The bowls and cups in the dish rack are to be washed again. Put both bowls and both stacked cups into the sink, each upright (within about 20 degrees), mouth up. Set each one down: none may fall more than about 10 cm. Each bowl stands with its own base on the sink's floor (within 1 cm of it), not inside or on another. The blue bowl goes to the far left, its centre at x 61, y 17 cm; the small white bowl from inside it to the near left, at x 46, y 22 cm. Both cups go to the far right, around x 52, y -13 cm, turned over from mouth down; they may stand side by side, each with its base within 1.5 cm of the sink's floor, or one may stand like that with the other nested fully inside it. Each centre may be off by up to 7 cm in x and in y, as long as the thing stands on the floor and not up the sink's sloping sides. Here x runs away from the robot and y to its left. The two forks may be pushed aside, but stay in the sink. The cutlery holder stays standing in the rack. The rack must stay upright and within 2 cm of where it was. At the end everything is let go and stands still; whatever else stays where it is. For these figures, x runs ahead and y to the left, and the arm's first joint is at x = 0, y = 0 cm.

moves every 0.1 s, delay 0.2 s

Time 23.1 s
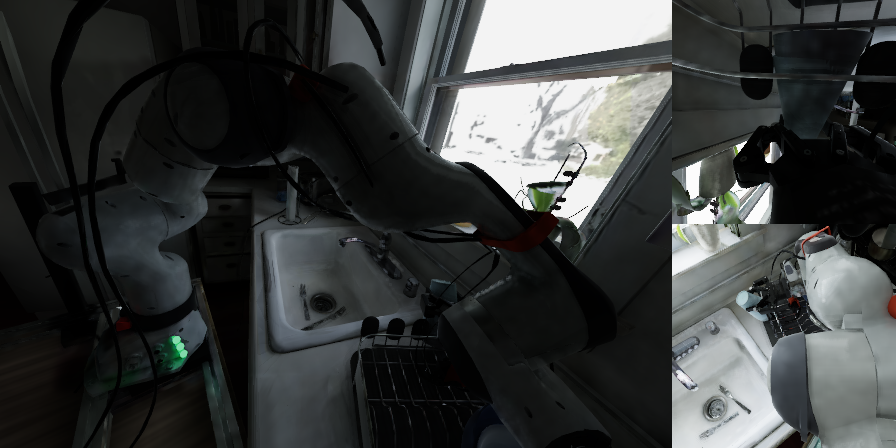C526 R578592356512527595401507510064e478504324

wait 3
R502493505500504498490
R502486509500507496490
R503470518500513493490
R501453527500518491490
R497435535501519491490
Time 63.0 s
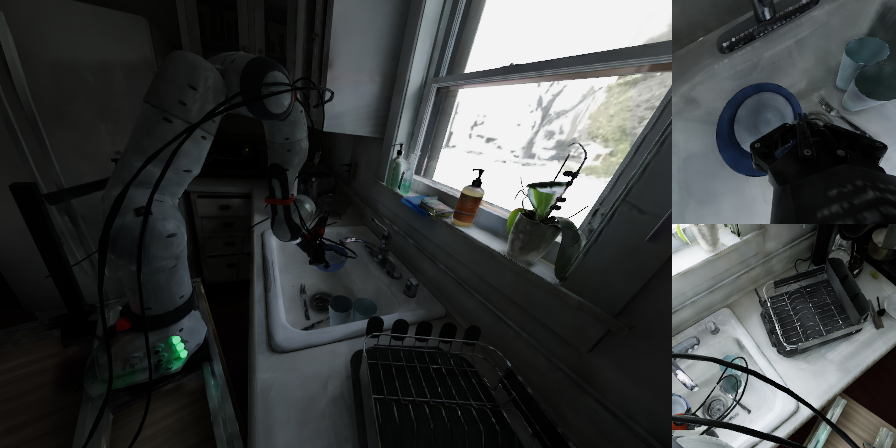C526 R510644437566575504487517402004e454493382

R504549512502500502497
R502538509
R501531507502501502497
R499523505501502502497
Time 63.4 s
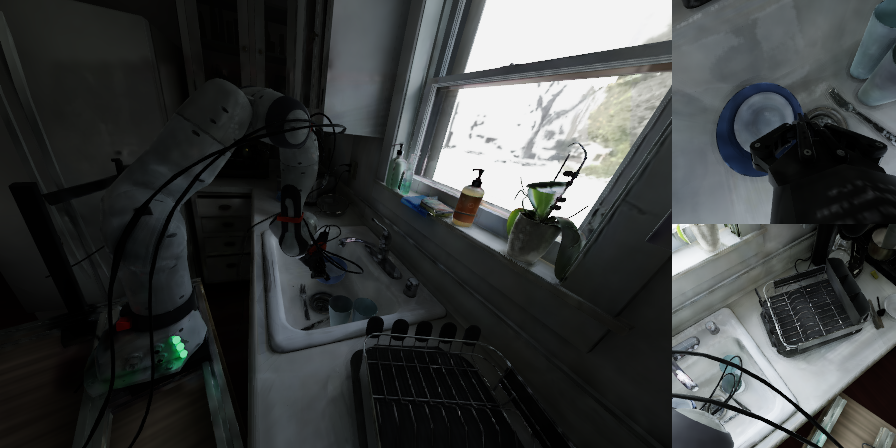C526 R512660439565576505489517402004e462505389

R498518504501502502497
R497514504501502502497
R496513503501501502497
R496512502501502502497
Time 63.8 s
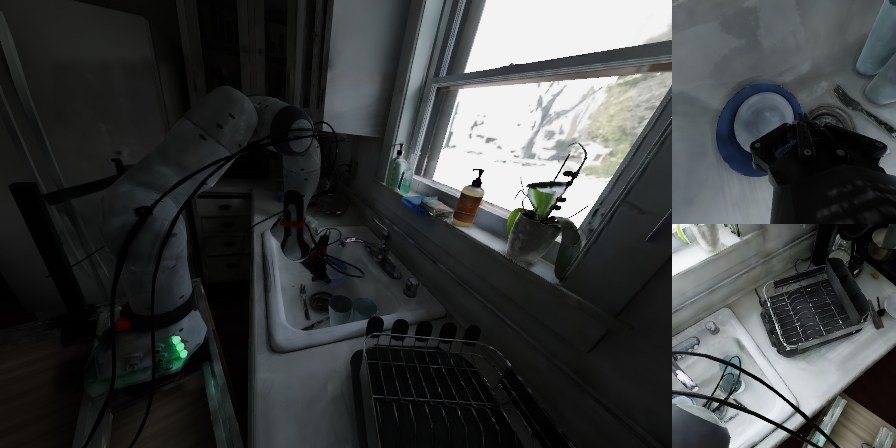C526 R513663440565576506489517402004e464509391

R496513502501502502497
R496512501
R497509501
R499505501
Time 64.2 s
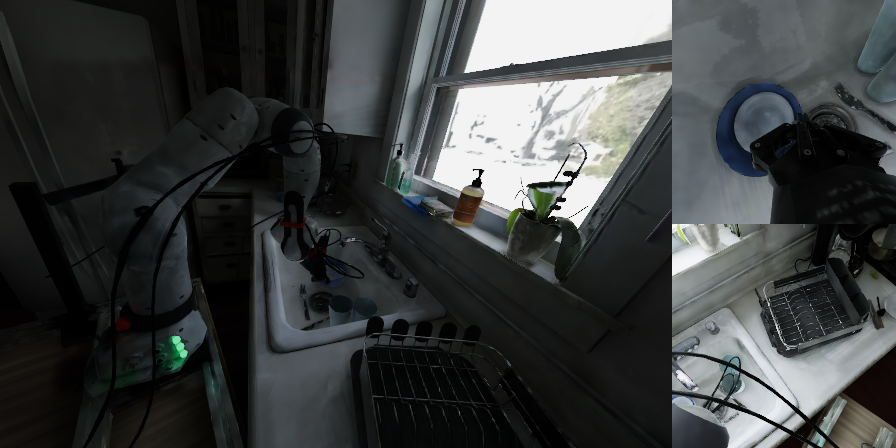C526 R512665441565576506488518402004e464510391

hold
hold
R498501499
R498501499
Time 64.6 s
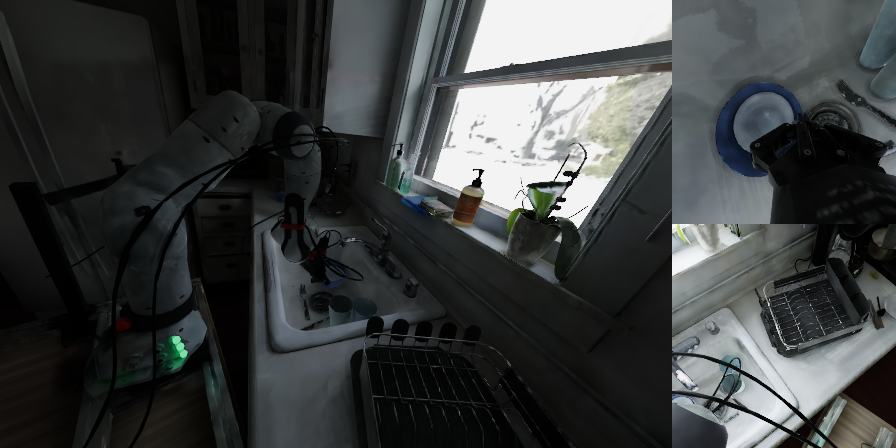C526 R512666441564576506487518403004e465511392

R498501499
R498501499
R498501499
R498501499
R498501499
R498501499
R498501499
R498501499
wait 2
R500500499500500501523
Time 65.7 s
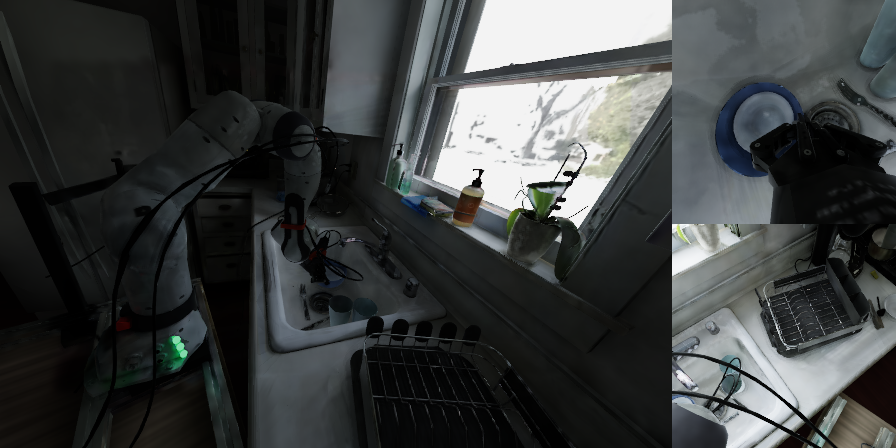C526 R512667441564577506487518403004e465511392

R500499499500500501523
R500499499500500500521
R502498498500500500512
R500488499
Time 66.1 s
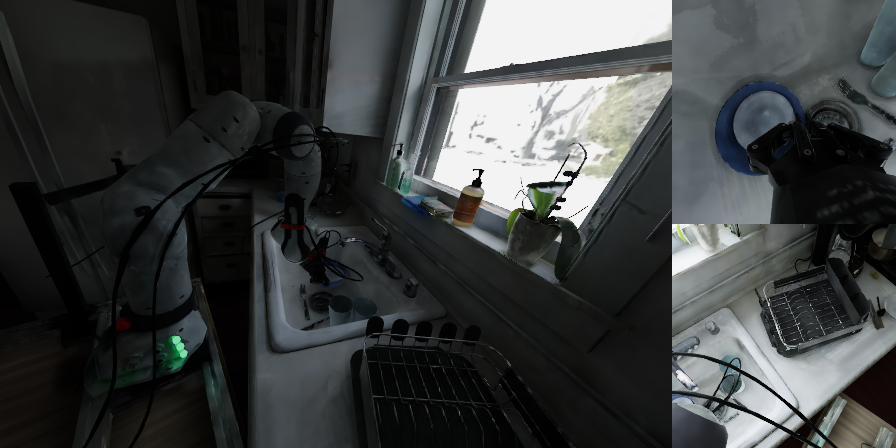C526 R511667441563577506487518403019e465511392

R498478499
R493462501501504501500
R489448502503507503500
R486452506507516509500
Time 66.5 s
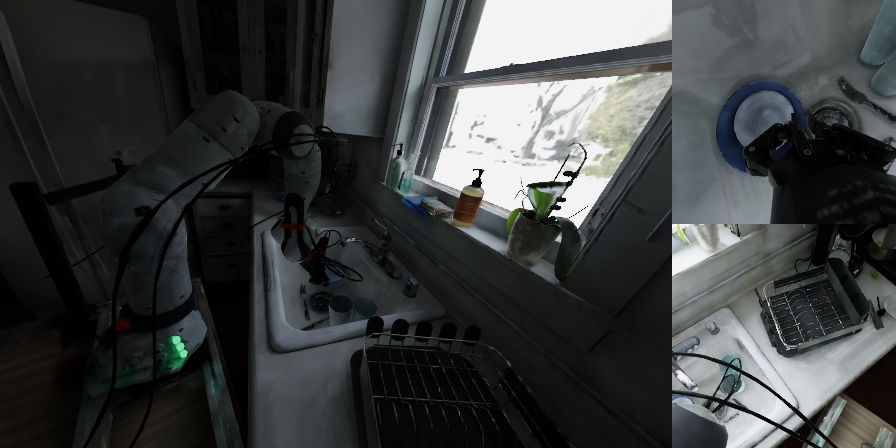C526 R511666442562578506486519403026e464510391

R485462507511523513500
R486476508513528517500
R488488508514531519500
R488496509515532521492
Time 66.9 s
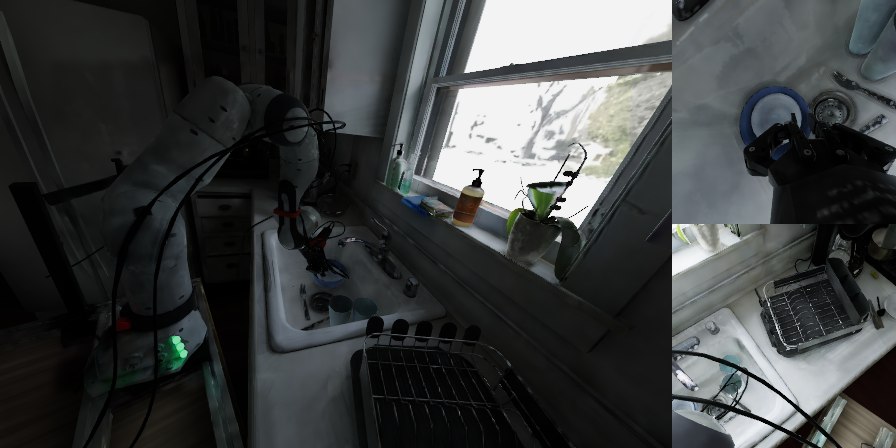C526 R507656446555584502466525409026e461503388

R490499513515533521492
R490502516516533521493
R490505518516533521500
R490509517514529519500
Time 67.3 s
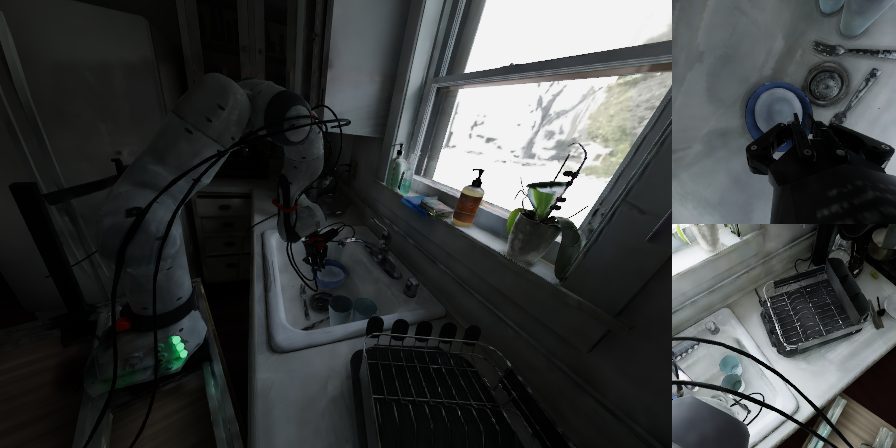C526 R503654449536593500432526432018e464502383

R490512515512525516500
R493511510507516511500
R495508506504509506500
R497505504501505503500
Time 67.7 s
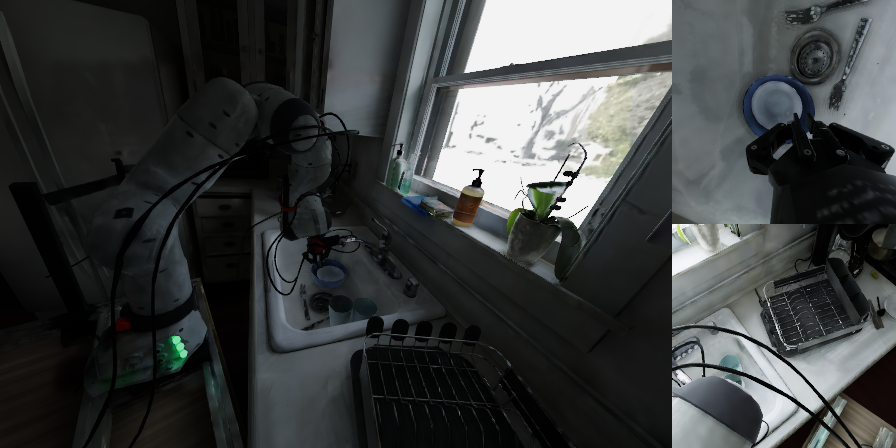C526 R500655453518598507411519458018e469504380

R498502503500503501500
R498501503
R499501502
hold
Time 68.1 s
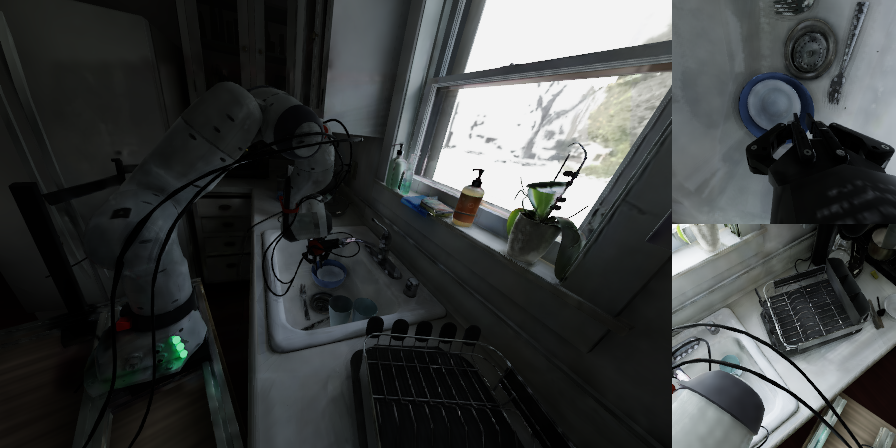C526 R499657454515599508409517463018e471506379

hold
R501501498
R501500498
hold
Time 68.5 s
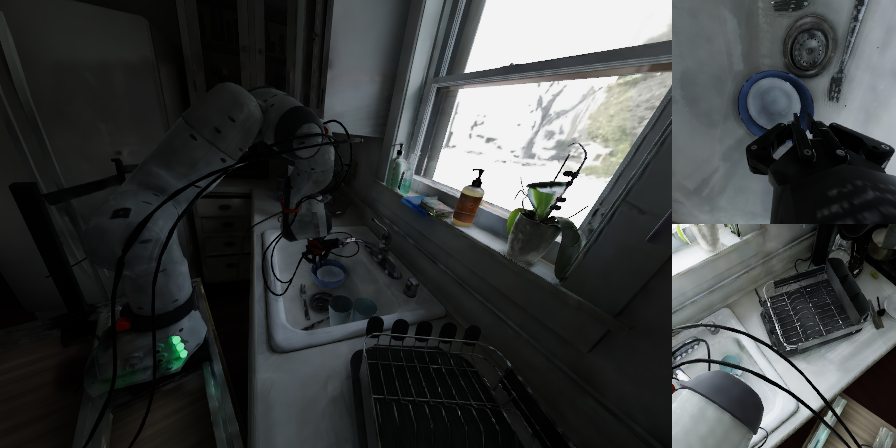C526 R499657455515599508408517464018e471506379

hold
hold
hold
R502512500
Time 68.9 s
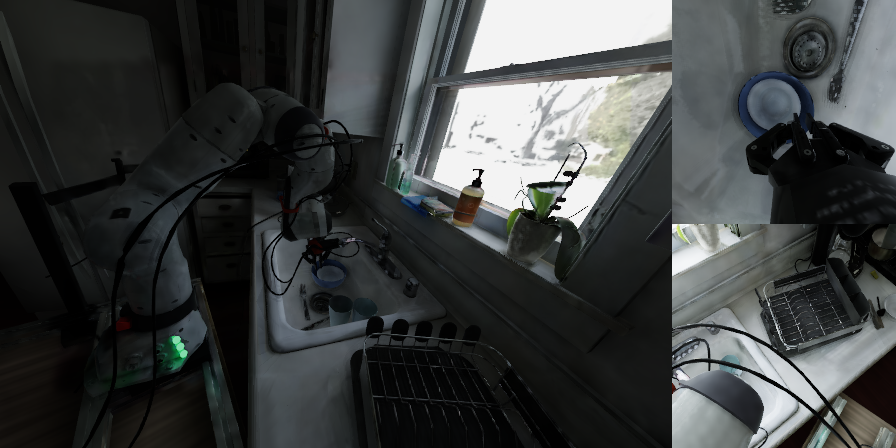C526 R499657455515599507408516465018e472507379

R503524501502500499500
R505536502
R507544504503499498500
R506541506503498498500
R506534507503498498500
R505525507502498499500
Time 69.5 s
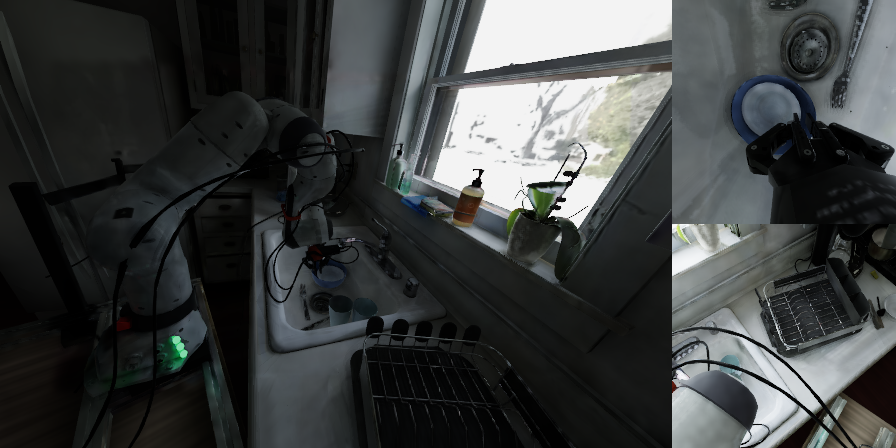C526 R500665454515599507407517466018e473512382

R505517507502498499500
R504510506502498499500
R502507504502497498500
R501506502502497498500
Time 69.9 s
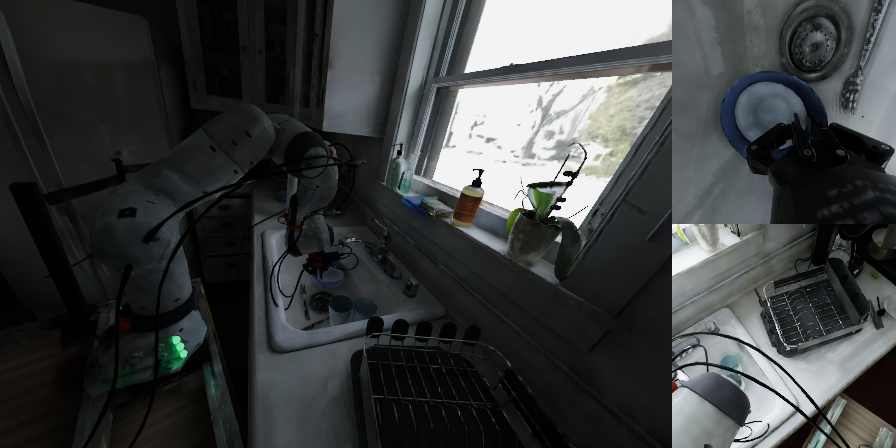C526 R501672455515599508407517467018e475518385

R501506501502497499500
R501506501
R501506501
R501506500501498499482
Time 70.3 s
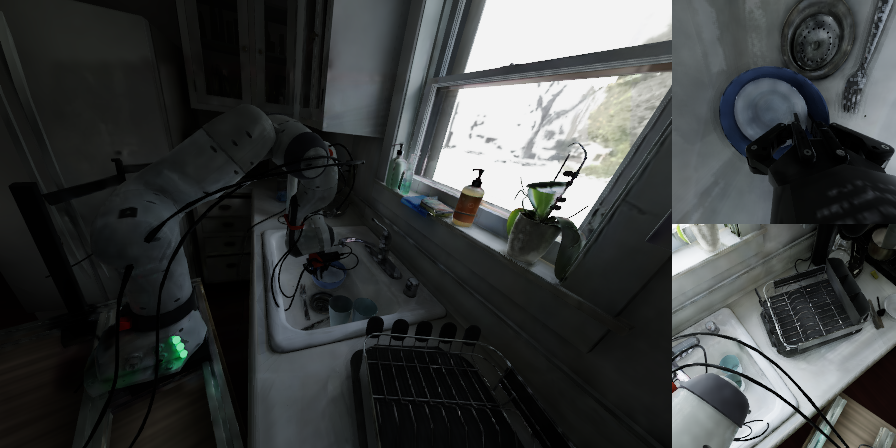C526 R501672456516598509408518466018e475518386

R501505500501498499482
R501505500500499499484
R500504500500499499490
R500505500500500500490
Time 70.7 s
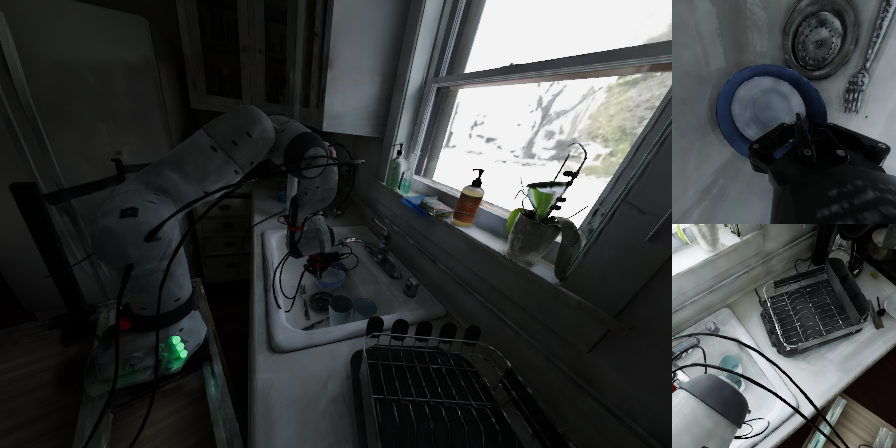C526 R501672456516598510408518465010e475518386

R500504500500500500490
R500504500
R500504500
R500504500
R500504500
R500498500
R500491500
R500478500
R500464499
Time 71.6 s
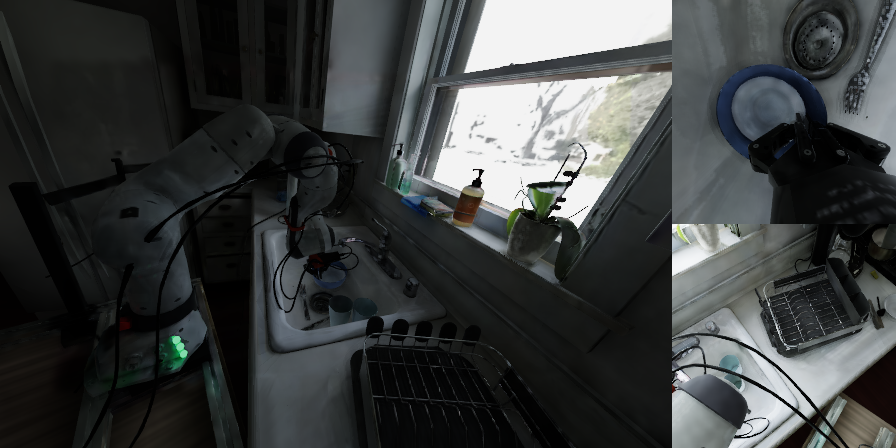C526 R501672456516598510408519465010e475518386

R499442498
R497422494
R496415490497499500493
R494415485496498500500
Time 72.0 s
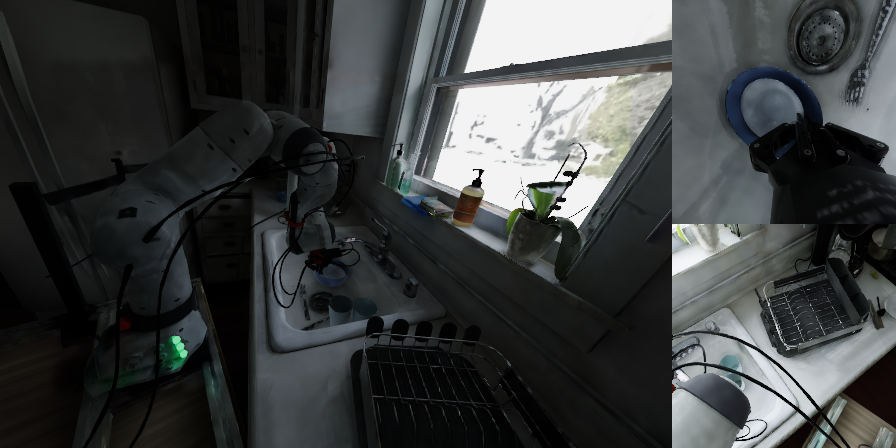C526 R503666459516598512408519467005e474514384

R492438481496497500500
R490460480496497500500
R489480480496498500497
R489490482496498501497
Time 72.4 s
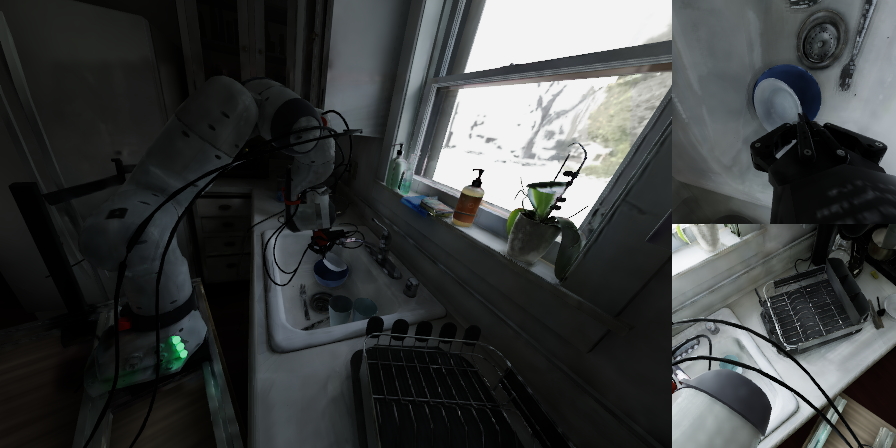C526 R504646461517598513408520467003e470503376

R491492485497498501497
R493490487497498501497
R496489490
R497489493
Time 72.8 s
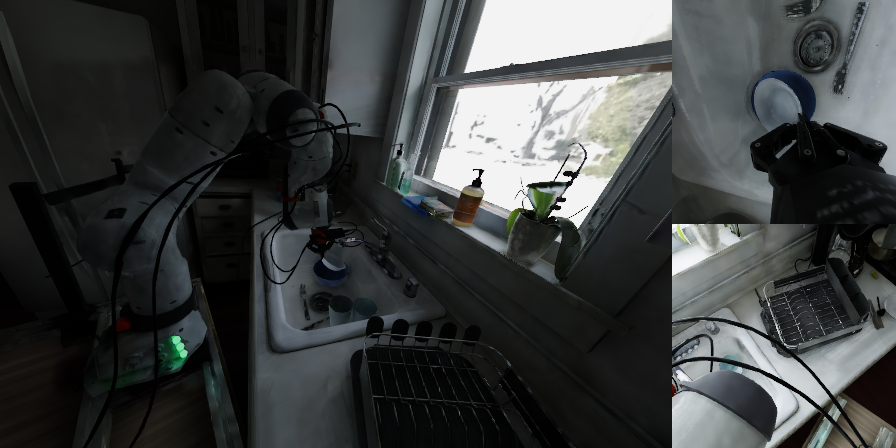C526 R502645458516598511408519466003e468500375

R499492496
R499497498
hold
R500502501
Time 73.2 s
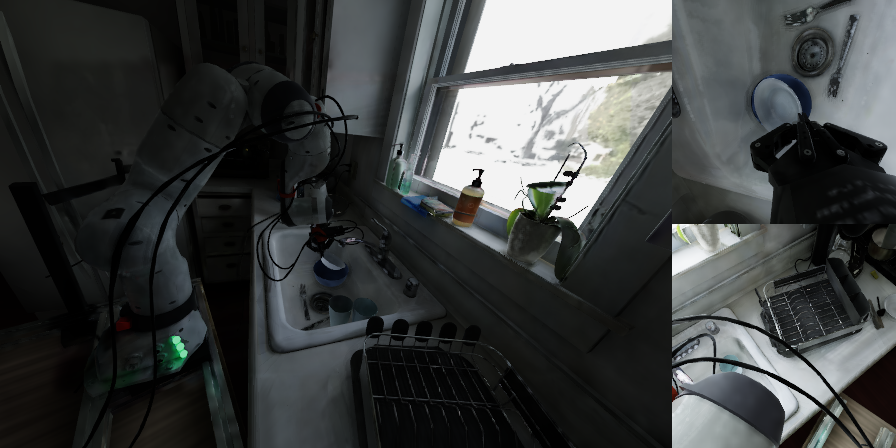C526 R501642456516598510408519465003e466497373

R501503502
R501503503
R501502503
R501502503
R501502503
R501502503
R501502503
R501502503
R501502503
R501502503
R501501503
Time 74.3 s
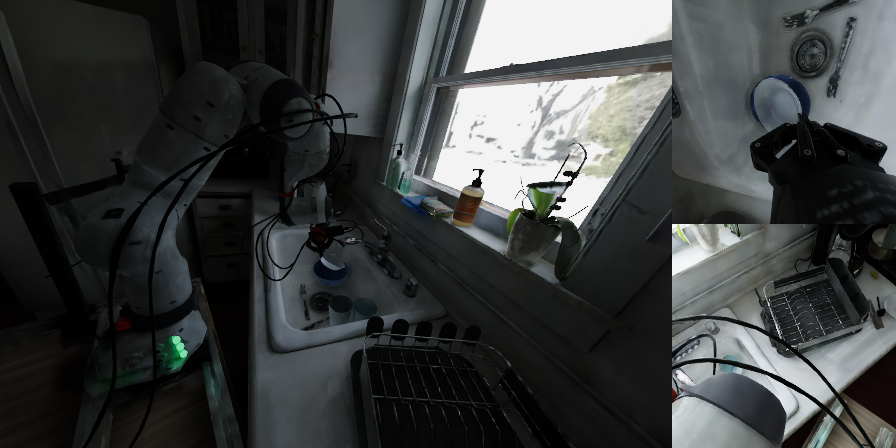C526 R501642455516598509408518464003e466497373

R501501502
hold
hold
hold
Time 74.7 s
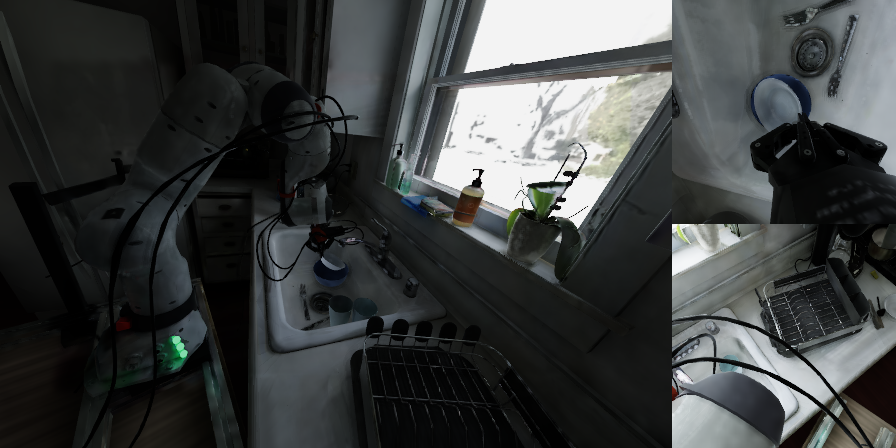C526 R501642456516598509408518465003e467497373

hold
R500493492500493498497
R500487483500486497497
R497482473501476496497
R493477463501469494497
R487478461501465494497
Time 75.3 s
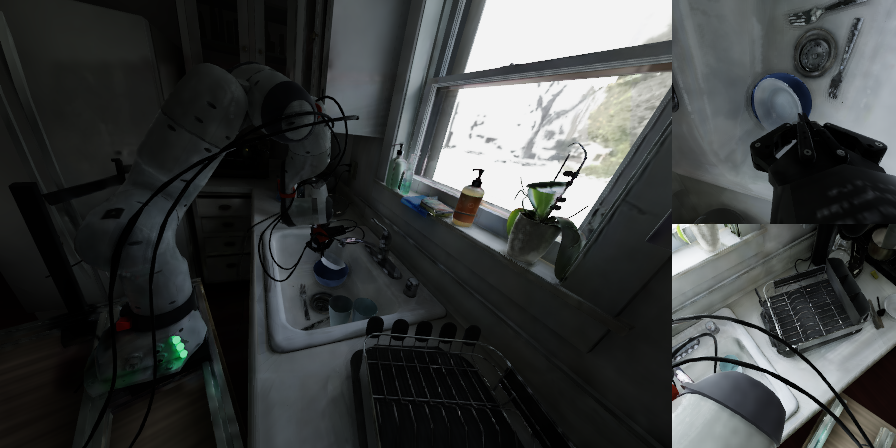C526 R502642455516598511411519457003e467497372

R482481462501464494497
R476487469501464495497
R473493474500464495497
R470499480500465496497
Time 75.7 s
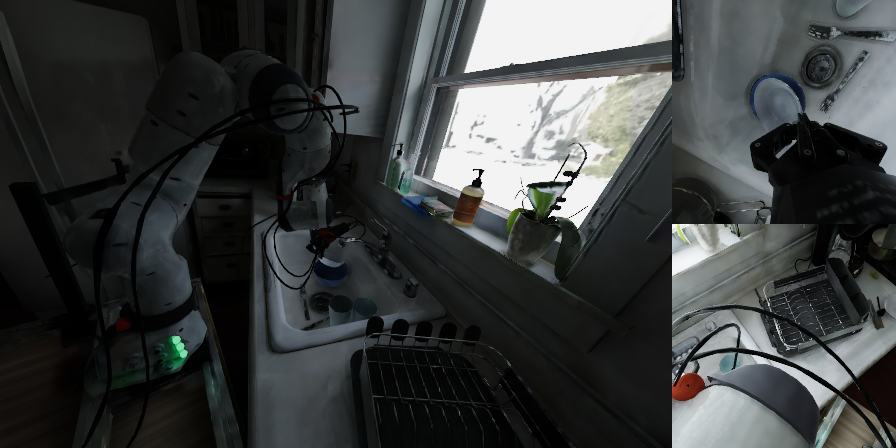C526 R500638448515597518431523431003e466493365

R469503485501465497497
R467507489501464498497
R466512492501463500497
R463520496501462501497
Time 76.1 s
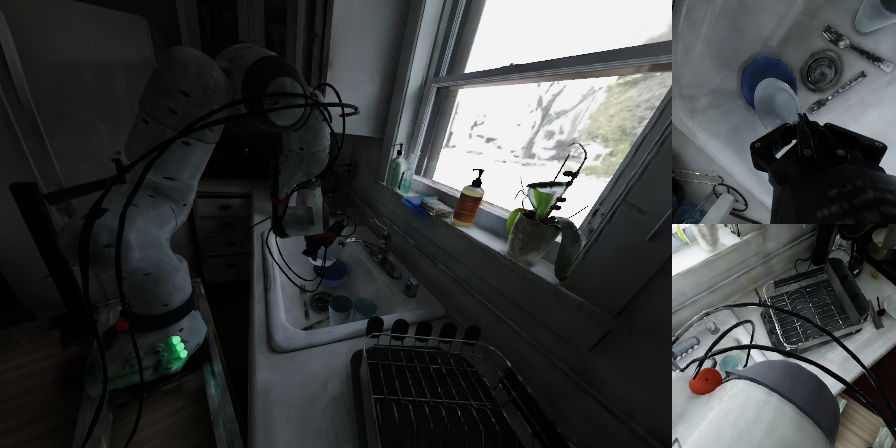C526 R493639444511597522461525411003e466492362

R461526499502460502497
R461537501502459502497
R462546503503459503497
R472550505503467503497
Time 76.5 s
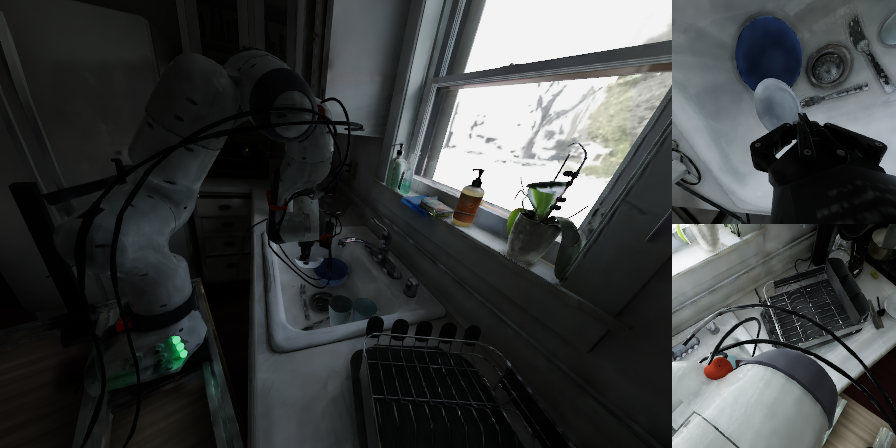C526 R484644442503597523498523403003e471496360

R483552506503475502497
R493547506502485501497
R498539507502491501497
R500531503502495500497
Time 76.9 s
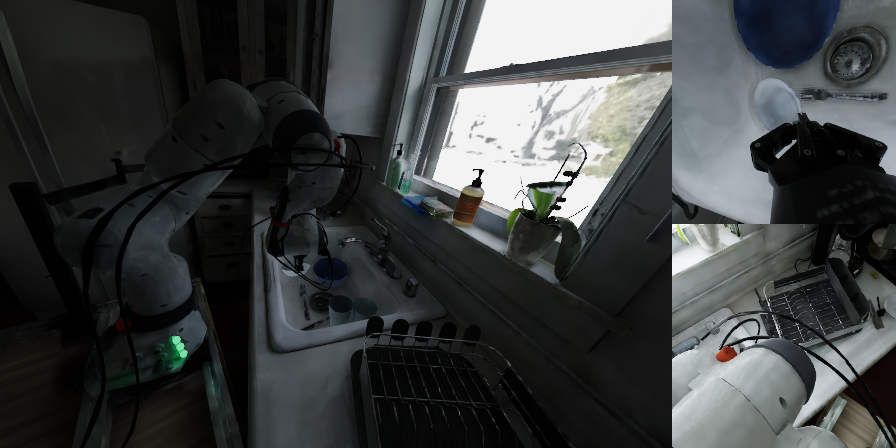C526 R476657442493597523528524407003e480506361

R502525498502497500497
R502522494502498500497
R500525492
R500527492500501501514
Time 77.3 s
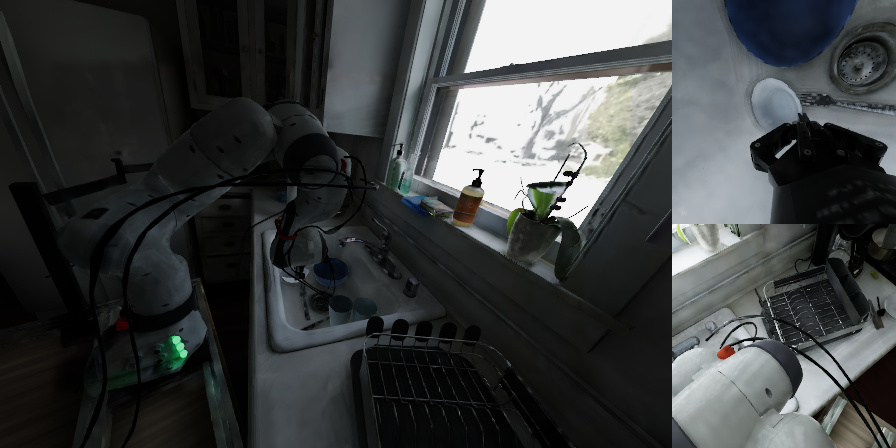C526 R477665442491597524534526409003e484514364

R498528492
R497524494499502501505
R495519497
R495511500
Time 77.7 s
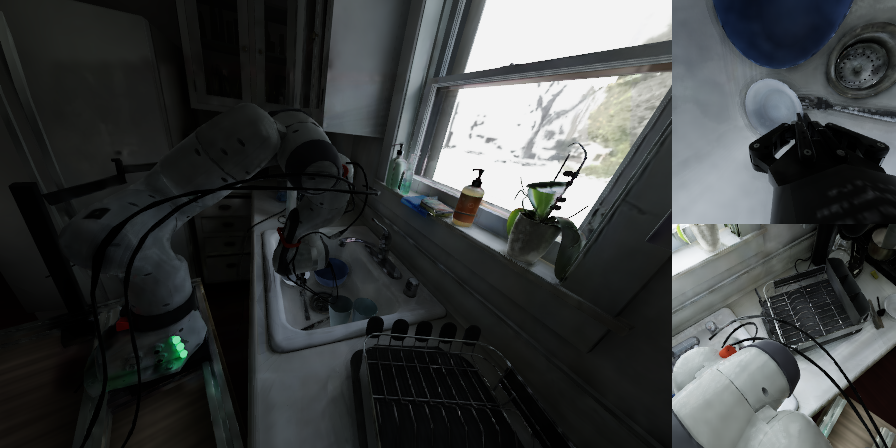C526 R479670440491597525535526410012e485517365

R496505501
R497503499
R496502498
R496501498
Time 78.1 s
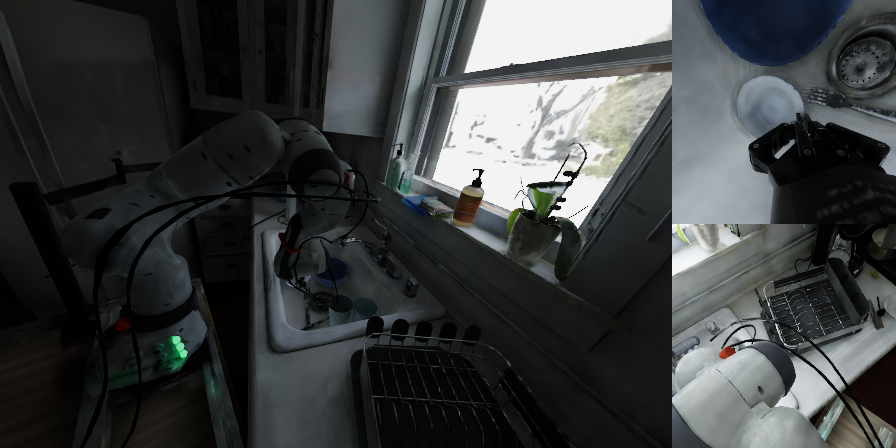C526 R478673440491597524535526410009e487520366

R496501498
R496501499
R496501499
R497500499
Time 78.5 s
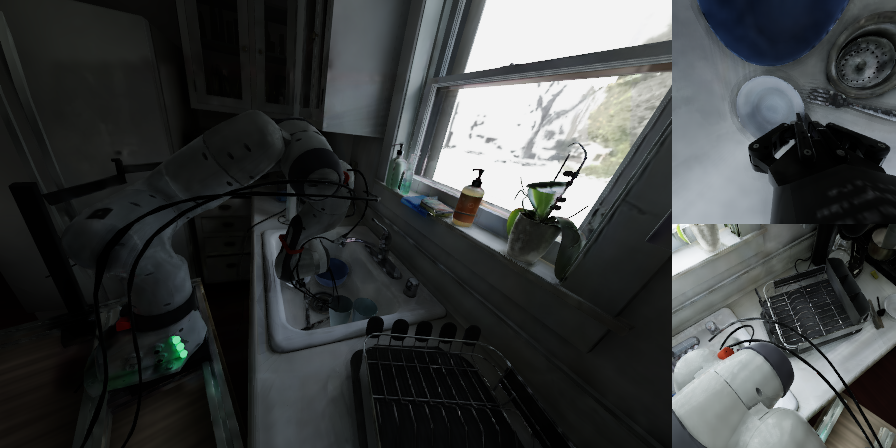C526 R478673439491597525534526410009e486521367

R497500499
R497500499
R497500499500499500519
R497500499500499500519
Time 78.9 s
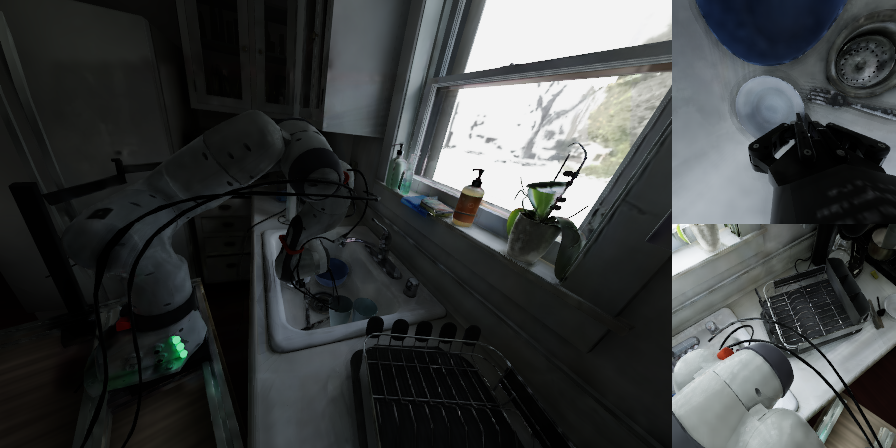C526 R478673439491597525533526409009e486521367

R500489499500500500516
R504478498500501500507
R509457495499501499500
R512437492498500498500
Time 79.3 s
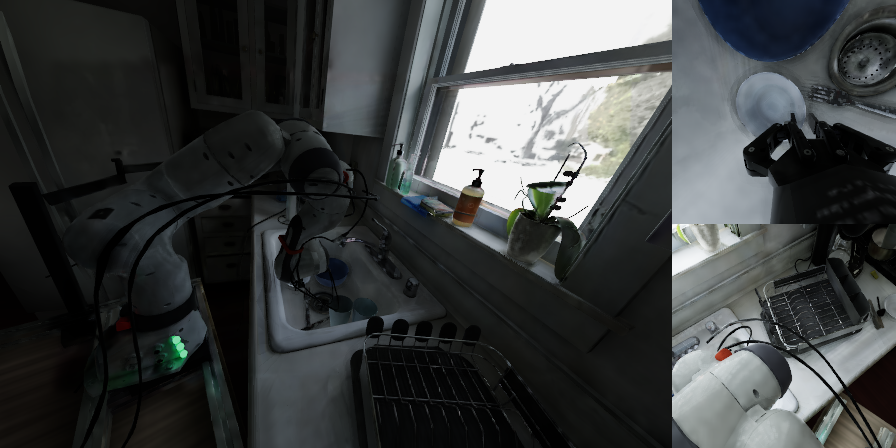C526 R477674440491597524534526410028e486520367

R519420487494499496500
R524411479489499494500
R526412474485498494540
R526418470482497493540
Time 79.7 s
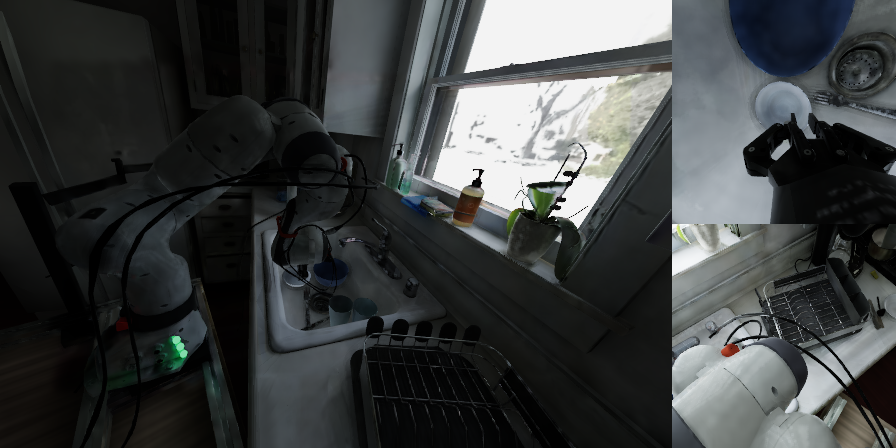C526 R481659443492596525531527409028e482511360

R524425470482496494540
R523430471483496496540
R519439473485496497539
R517447475488497499529
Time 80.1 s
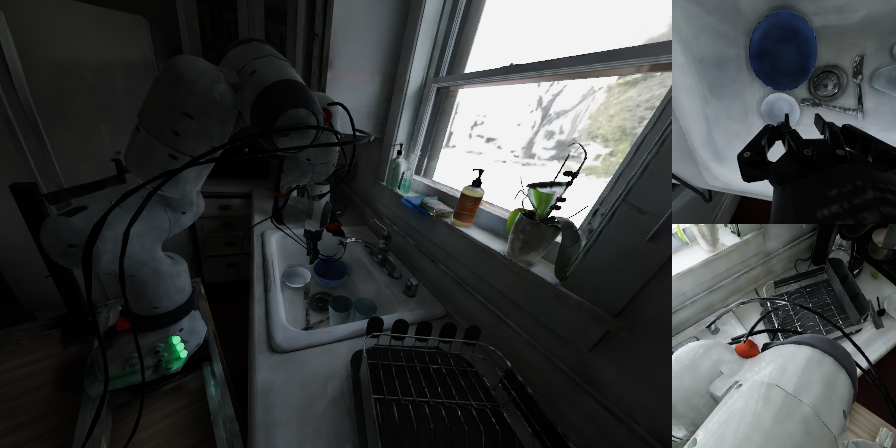C526 R491635441498599513532513406053e472494350

R511465479491497500520
R506480483494497501511
R501491486496497501500
R499495488497497502500
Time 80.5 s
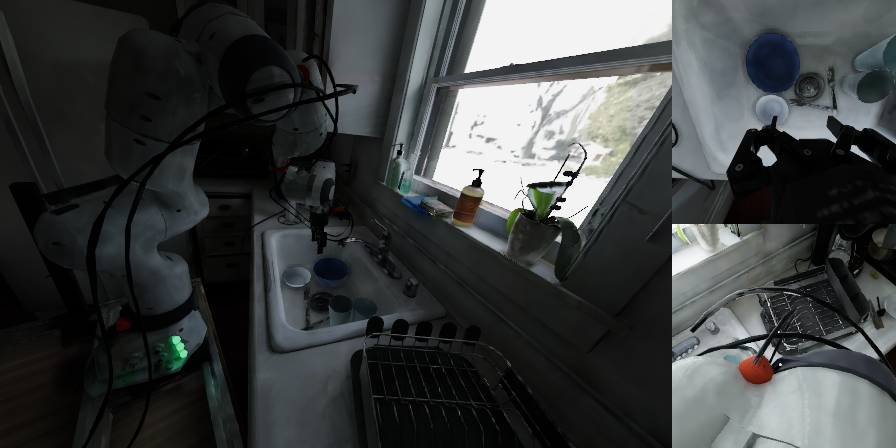C526 R496621438502600504533503405087e462486347

R498496489497498503500
R498496489497498503500
R499496491498498502500
R500496494
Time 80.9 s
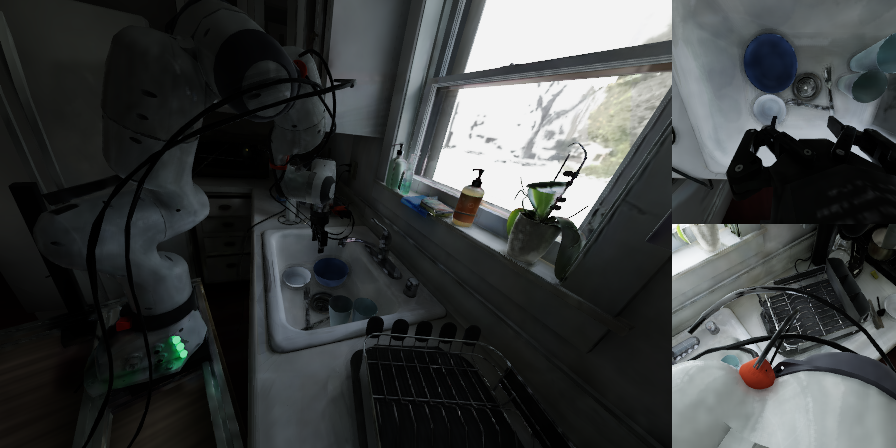C526 R496621437501600502533502406088e461485347

R500498497
R499499498
R498500499
hold
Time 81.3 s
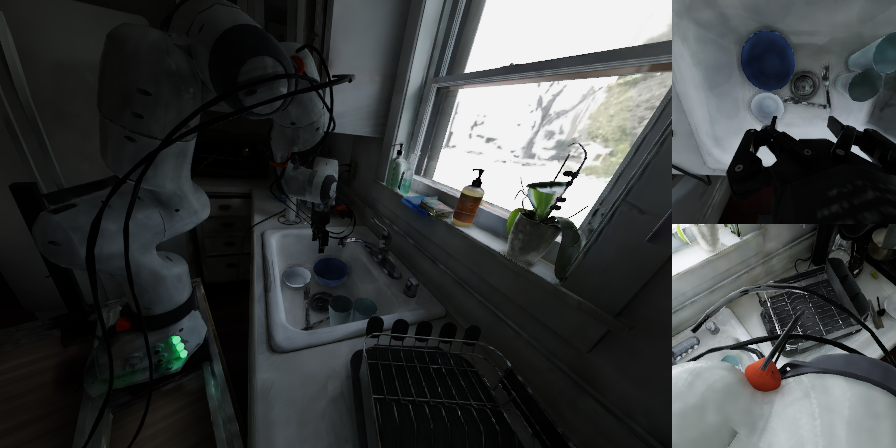C526 R496619435500600501534501406088e460485346

hold
hold
hold
hold
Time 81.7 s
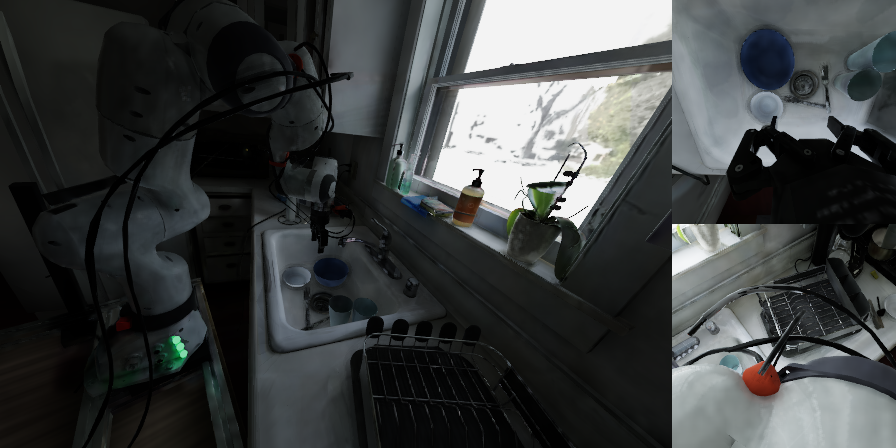C526 R496619435500600500535500406088e459484346

hold
hold
hold
hold
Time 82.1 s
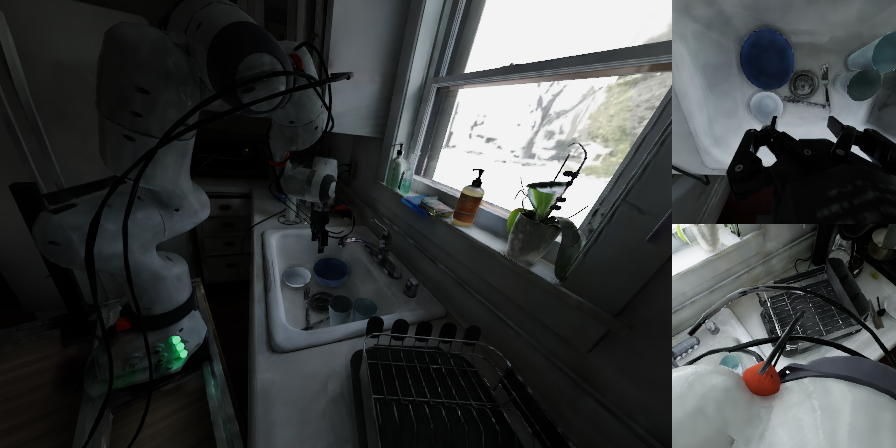C526 R496619434500600500535500406088e459484346

hold
hold
hold
hold
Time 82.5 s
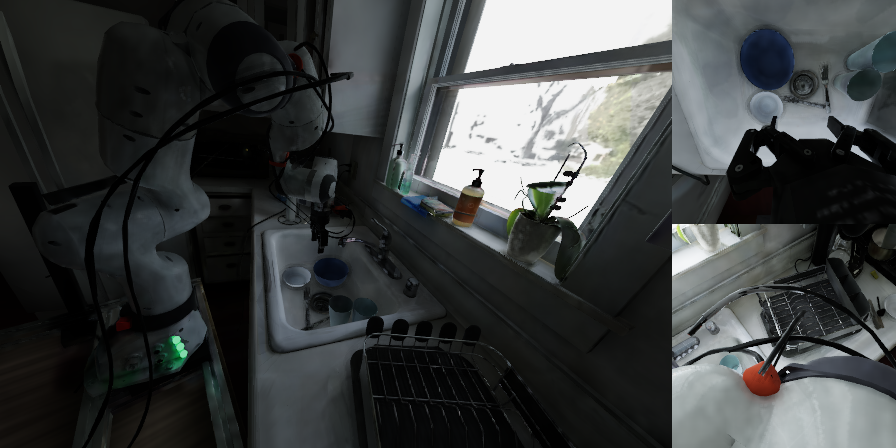C526 R496619434500600500535500406088e459484346

hold
hold
hold
hold
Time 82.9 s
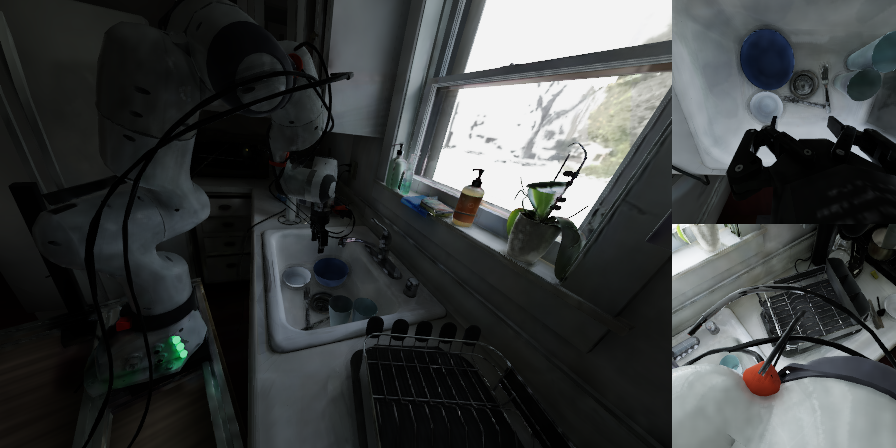C526 R496619434500600500535500406088e459484346

done
